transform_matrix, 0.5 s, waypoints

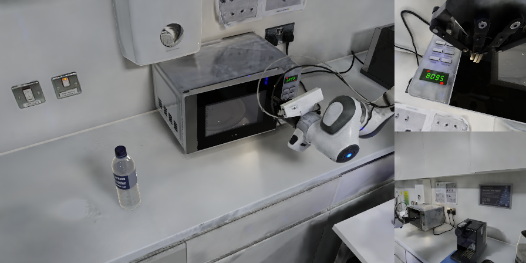R 488 355 160, 100 2 -10, -4 98 -18, 0. Camera -357 1013 877, 71 -31 -63, -40 -92 -1
matrix: -0.091 -0.041 0.995 0.488 -0.185 0.982 0.023 0.355 -0.978 -0.182 -0.097 0.160; gripper: 0.000

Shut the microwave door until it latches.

matrix: -0.086 -0.039 0.996 0.517 -0.169 0.985 0.024 0.357 -0.982 -0.166 -0.091 0.162
